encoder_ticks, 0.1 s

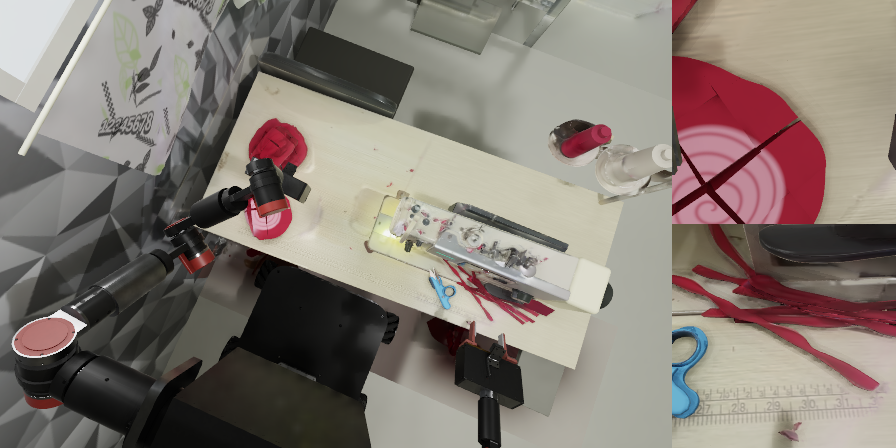R joints 67 -69 -71 -135 28 64 2, 316 -403 139, 78 1 -63, 0 -100 -1, 70. L joints -127 -94 132 -94 -19 118 -45, 466 221 133, 12 1 -99, -7 -100 -2, 58. Camera 313 15 1044, 12 5 -99, 39 -92 0
2810,1262,1241,515,2362,2773,2073,70,605,974,3556,982,1835,3396,1540,58

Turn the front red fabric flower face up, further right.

2810,1262,1241,515,2362,2773,2073,70,615,980,3666,975,1790,3405,1481,58
